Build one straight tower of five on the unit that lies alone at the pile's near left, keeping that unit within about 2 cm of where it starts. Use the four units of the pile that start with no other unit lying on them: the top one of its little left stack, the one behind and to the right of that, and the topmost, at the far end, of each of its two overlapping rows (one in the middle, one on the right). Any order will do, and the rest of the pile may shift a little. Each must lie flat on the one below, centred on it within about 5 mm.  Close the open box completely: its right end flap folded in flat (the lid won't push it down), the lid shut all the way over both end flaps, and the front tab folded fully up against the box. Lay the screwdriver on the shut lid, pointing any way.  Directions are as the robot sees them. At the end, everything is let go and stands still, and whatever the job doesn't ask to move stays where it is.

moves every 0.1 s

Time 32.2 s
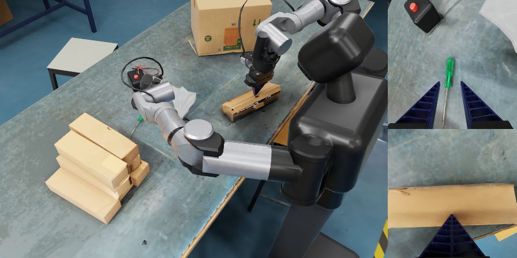C549 R560728491490598515584500554000e620643513 L450732474480577560591538483040e501669379

R502517498
R501512500
R501509499
R500505499
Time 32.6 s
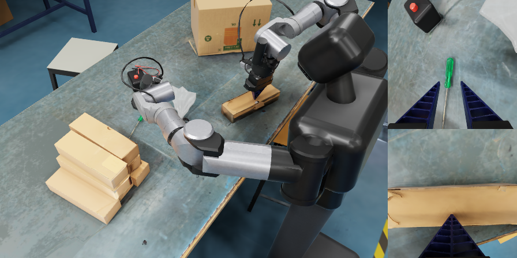C549 R560733491490598514584500554000e619645514 L450732474480577560591538483040e501669379

R500502499
R502495498
R503488496
R507484487
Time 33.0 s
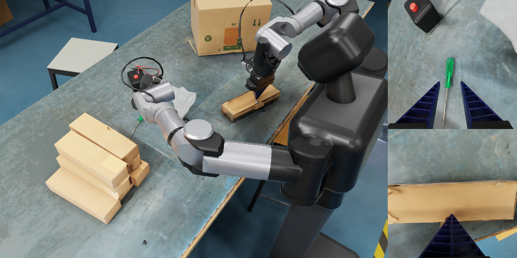C549 R562731489492599514584499554000e619644514 L450732474480577560591538483040e501669379

R510484479
R512495478
R511504481
R507510487
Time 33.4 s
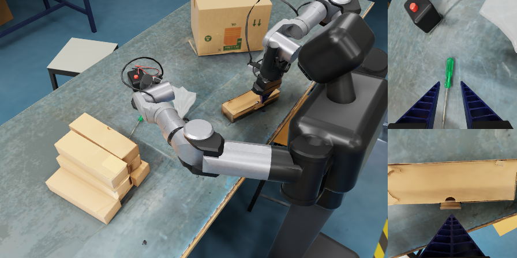C549 R567730481490598514584500554000e620643513 L450732474480577560591538483040e501669379

R503513492
R502509497
R502503499
hold
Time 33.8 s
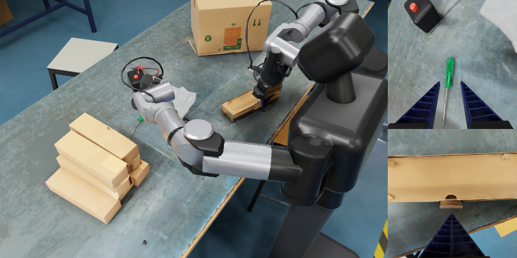C549 R567733480490599514584500554000e618644513 L450732474480577560591538483040e501669379

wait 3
R497501503
R495502507
R493500510
R492497511
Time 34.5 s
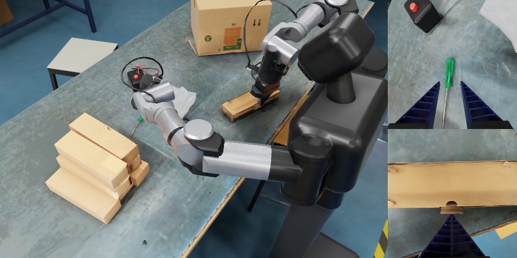C549 R565733483490599514584500555000e619644513 L450732474480577560591538483040e501669379

R493496511
R493497511
R494500510
R494502509
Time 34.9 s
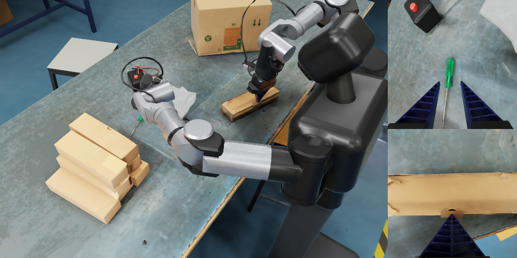C549 R562732487490599514584500555000e619644514 L450732474480577560591538483040e501669379

R496503507
R497503505
R498502502
R499502501
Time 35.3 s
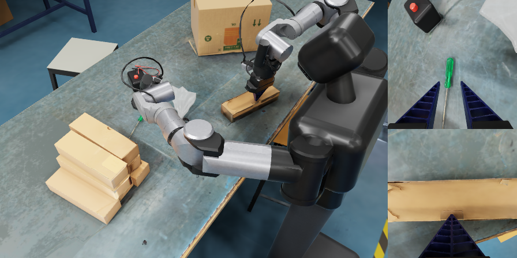C549 R561733489490598514584500554000e619645514 L450732474480577560591538483040e501669379

R500497501
R500491501
R501478502
R500467503
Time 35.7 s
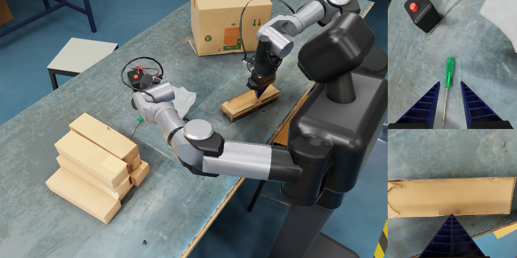C549 R563728489492599514584499554000e620643513 L450732474480577560591538483040e501669379

R498477502
R497492500
R498498500
R498498500
R499498499
R499498499
R499498499
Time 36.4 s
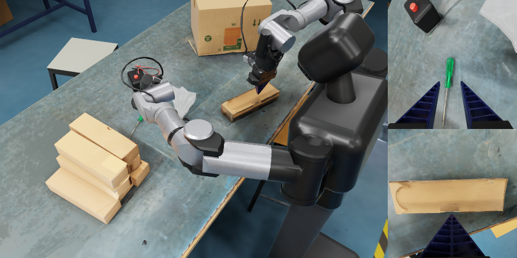C549 R562724489491599514584500554000e622641513 L450732474480577560591538483040e501669380

hold
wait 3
L496508506499500502490
L493517512498500504490
L492522512498500503494
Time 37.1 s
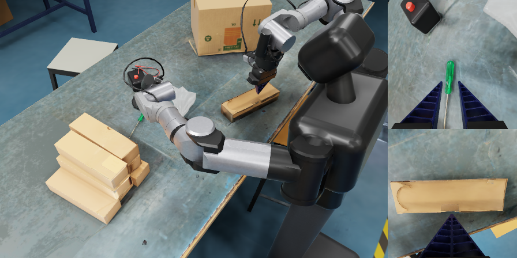C549 R562724489491599514584500554000e621641513 L449735477478577560590540482032e502671383

L490521508
L492515504
L494510502
L495506501
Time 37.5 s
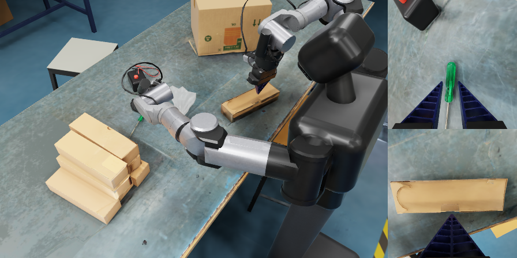C549 R562724489491599514584500554000e621641513 L446742480477578559589541481030e506675392

L498505500
L498504499500500500489
L499504500500500500489
L499502500500499500484
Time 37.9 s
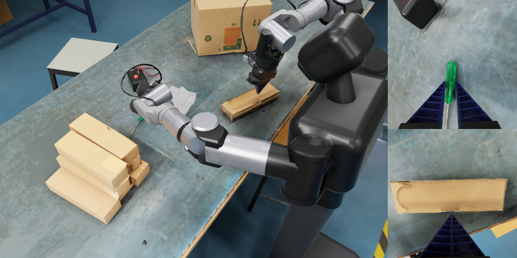C549 R562724489491599514584500554000e621641513 L445743480477578559590541482018e507676393

L500501500500500500488
L500501500500500501493
L500501500500500500493
L500502499499501500493
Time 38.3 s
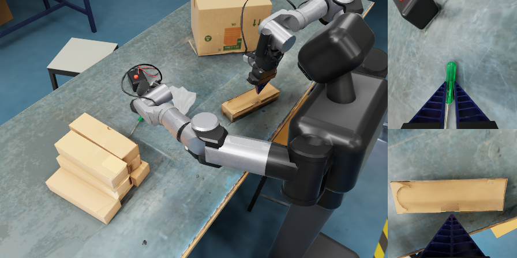C549 R562724489491599514584500554000e623641513 L445743480477577559589541481016e506676392

R513494513501498500500 L500488500
R526488525501496501500 L502476500
R534484534501495502500 L514466504
R539482537502495501500 L527466506
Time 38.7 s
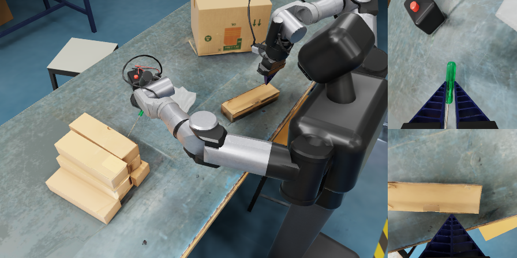C549 R573718500488598515580500560000e639640513 L448733480476578558590540484016e504670388

R540482539502495501500 L542469509500504501490
R539482538501495502500 L548472510500504501490
R540482539501496502500 L557482512500508501490
R540481539502496501500 L564490513500511501490e498493492
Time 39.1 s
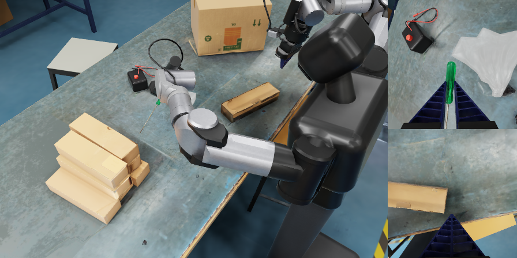C549 R590710517485597517574500568000e661641507 L469723484479577560588541478016e502661381

R540481539502496501500 L566497511499512500490e499497496
R540481539501495502500 L567498513500513500490
R536483536501497502500 L566497513500512501490
R532485532501498501500 L567499512500512500490
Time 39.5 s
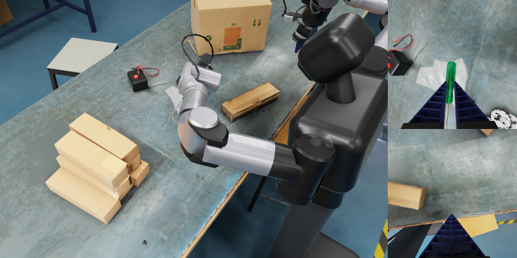C549 R606702532481597518568500573000e674643500 L496723489490577563584541464016e502659382

R518493517 L567499512500513500490
R506499505 L565499511500512501490
R501502500 L566498511500512501490
R501502500 L566499511499513500490
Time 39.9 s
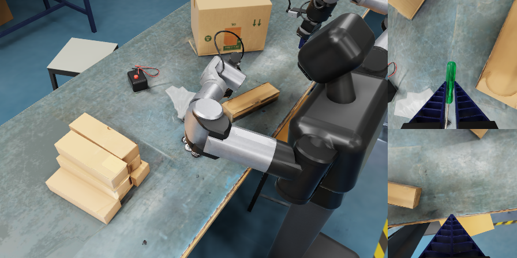C549 R608701535481596518568500573000e675644499 L524722494501577563576541450016e505658389

R502502500 L565498511500512500490
R501502500 L565497512500511500490
L566497512500512501490
L565497512501512501490
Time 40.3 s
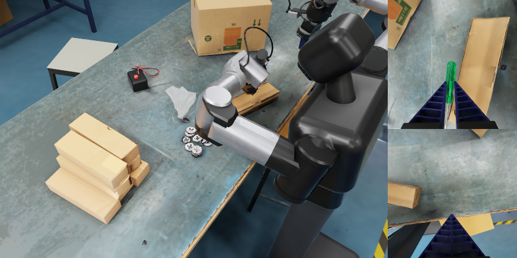C549 R609701535481597518568500573000e675644499 L551722499511578562567540438016e512657401

L563498512501512500490
L562499511500511500490
L539509508500507500490
L518520505500503500490
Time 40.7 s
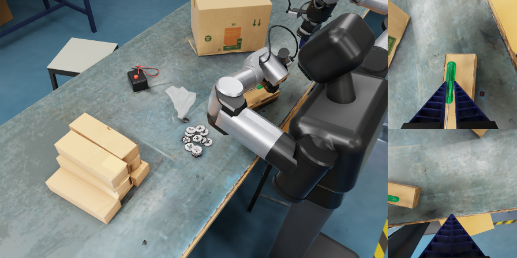C549 R609701535481597518568500573000e675644499 L572724503519577560558541429016e520658410

L503516502
L502506500
hold
hold
L500504501
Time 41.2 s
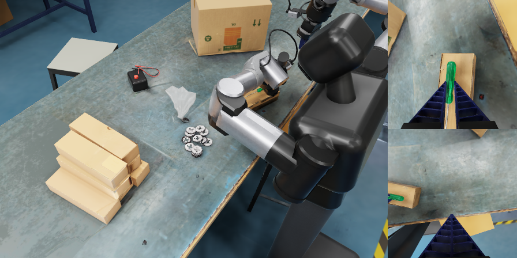C549 R609701535481597518568500573000e675644499 L572727503519578560558541429016e521661411

L500508501
L500509500
L500508500
L500506500
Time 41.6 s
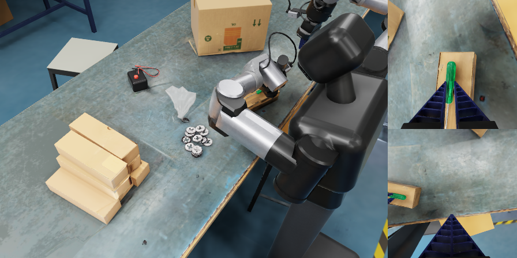C549 R609701535481597518568500573000e675644499 L572730503519577560558541429016e521662411

L500504500
L500502500500500500517
L500501500500500500517
L501501500500501500512
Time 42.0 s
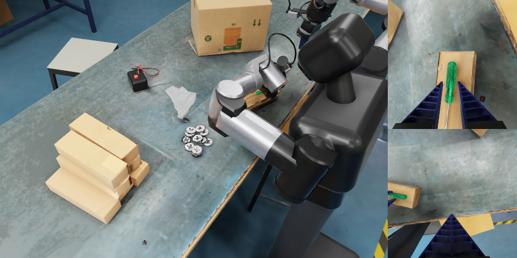C549 R609701535481597518568500573000e675644499 L572731503519577560558541429031e520662411

hold
hold
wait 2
L503490495
L505479491
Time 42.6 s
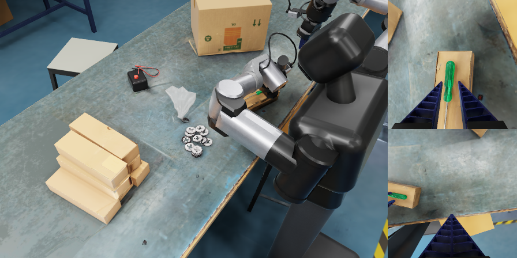C549 R609701535481597518568500573000e675644499 L573729501519578560558540429031e520661411

L505466487
L503461482
L501463482
L501468484
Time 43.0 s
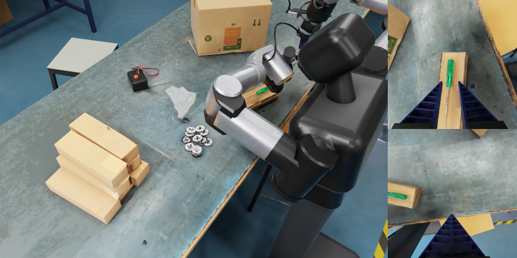C549 R609701535481597518568500573000e675644499 L573715494520578560558540429031e517653406

L501481491
L501492498
hold
hold
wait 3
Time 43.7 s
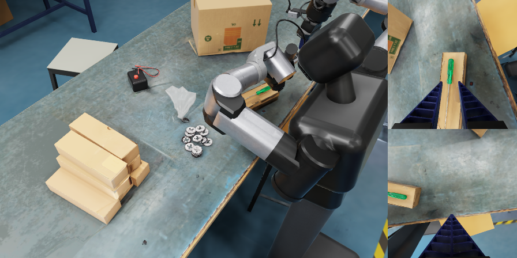C549 R609701535481597518568500573000e675644499 L574712493520578560558540429031e517651405

hold
hold
hold
hold
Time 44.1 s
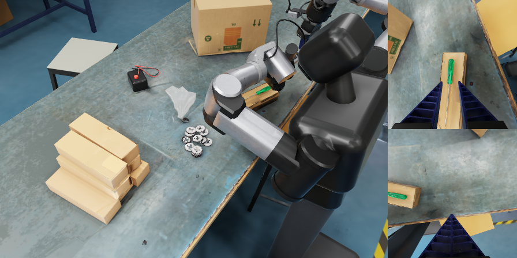C549 R609701535481597518568500573000e675644499 L574712493520578560558541429031e517651405

hold
hold
hold
hold
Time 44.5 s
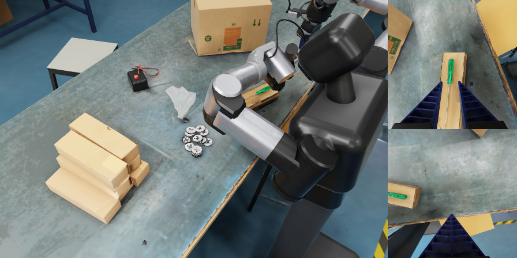C549 R609701535481597518568500573000e675644499 L574712493520577560558541429031e517651405

hold
hold
hold
hold
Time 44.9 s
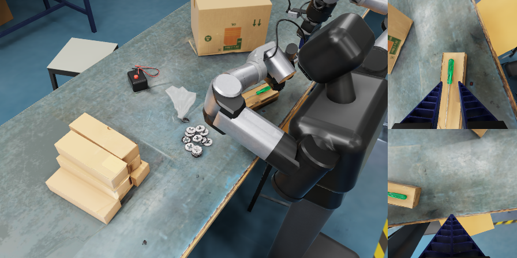C549 R609701535481597518568500573000e675644499 L574712493520577560558541429031e517651405

done
